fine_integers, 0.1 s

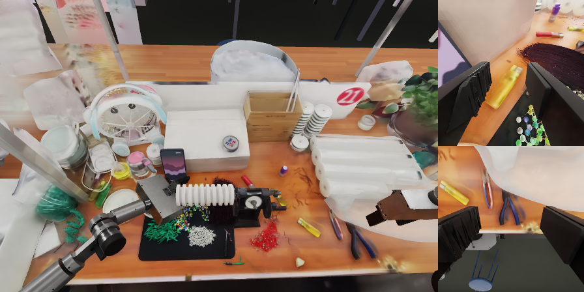R 338 -441 149, 0 1 -100, 0 -100 -1, 72. L 496 116 43, 54 -69 -48, -79 -62 0, 42. Camera 186 50 749, 56 -5 -83, -3 -100 3
33847,-44050,14936,-31340,3,1,7198,49624,11606,4276,21341,-10430,12658,4216

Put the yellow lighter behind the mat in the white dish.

33860,-44073,14956,-31342,-24,2,7198,50218,10845,3547,21576,-10498,12042,4166
